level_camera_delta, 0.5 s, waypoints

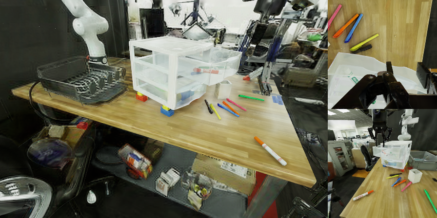R 298 124 569, -14 99 -3, -41 -9 -91, 37. Camera 445, 1 54 84, 100 -1 0

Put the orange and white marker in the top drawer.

R574674387492572484501
